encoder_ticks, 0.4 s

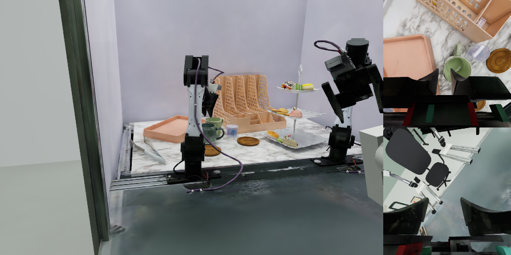R joints 140 61 62 -21 -5 27, -282 -91 297, -76 56 -34, 65 61 -45, 88. L joints -18 116 99 -39 19 26, 464 123 112, 40 -46 -79, -75 -66 -1, 32. Camera -875 492 478, 93 -19 -30, -20 -98 0
3642,2745,2753,1813,1993,2350,88,1843,3369,3172,1610,2263,2344,32

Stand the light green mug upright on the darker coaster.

3642,2745,2753,1813,1993,2350,88,1845,3392,3153,1640,2262,2347,33
